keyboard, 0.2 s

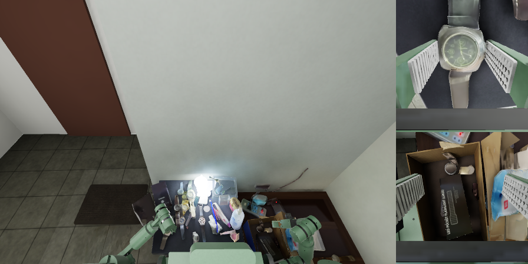R 505 1134 371, 1 96 29, 100 -1 -1, 85. L -171 1263 375, 0 100 0, 98 0 -22, 53. Camera 1280, 1 71 71, 100 -2 0

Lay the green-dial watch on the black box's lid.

L> a2 r1 s6 x6
